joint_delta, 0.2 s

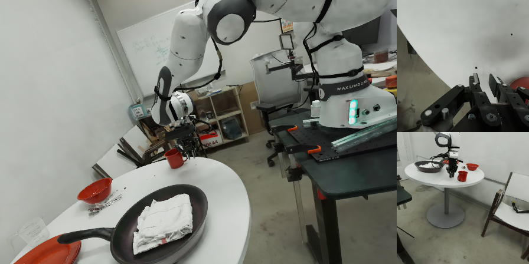R joints 24 62 -44 -100 58 134 37, 601 -176 51, -2 2 -100, 100 5 -2, 24. Camera 351 672 445, 19 -93 -31, -95 -10 -30

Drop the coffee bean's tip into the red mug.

R513500499475528526551499
